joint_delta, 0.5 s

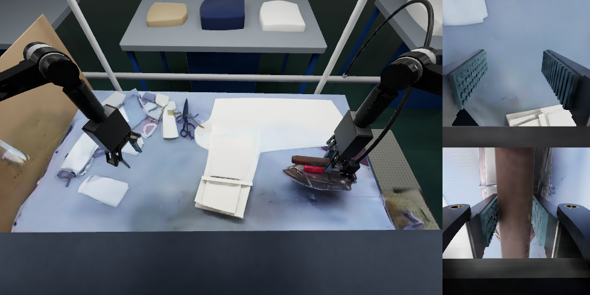R joints -10 32 -92 86 84 132, 452 -357 144, -4 0 -100, -99 13 4, 30. L joints 6 40 -89 92 -83 76, 477 304 155, 1 -4 -100, 91 -42 3, 57. Torso joints 351. Base. Head 0 57. Camera 113 -1 771, 55 0 -84, -1 -100 -1

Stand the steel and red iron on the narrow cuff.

R498738584505527648487 L494519517509477493502 B500500500
